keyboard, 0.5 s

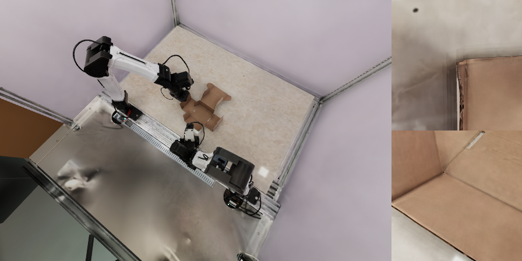R -29 798 237, 5 48 88, 100 -1 -5, 0. L -66 770 434, 31 95 7, 77 -21 -60, 1. Camera 819, 0 96 30, 100 0 0

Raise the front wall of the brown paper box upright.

R> d25 r23 w35 L> x1
